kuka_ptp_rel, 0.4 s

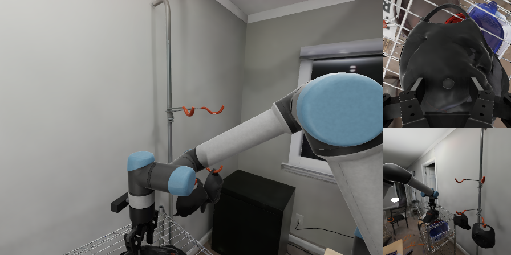R joints -156 -62 94 -122 -90 2, 519 383 99, 0 0 -100, 39 -92 0, 55. Camera 59 636 576, 70 -69 -18, -70 -71 1

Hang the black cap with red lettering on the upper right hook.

PTP_REL {A1 -0.02, A2 -0.02, A3 0.05, A4 -0.06, A5 0.00, A6 -0.03}
GRIP(50.6)
